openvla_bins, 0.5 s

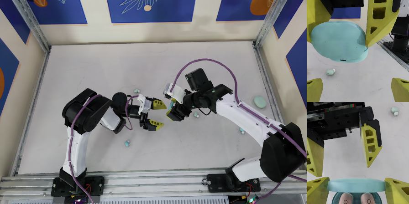R 73 22 920, -61 21 77, 35 -80 50, 60. L 40 58 953, 99 14 -10, -17 84 -51, 73. Camera 959, -2 -51 -86

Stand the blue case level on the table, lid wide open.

141 95 140 121 176 184 150 128 128 128 128 128 128 200
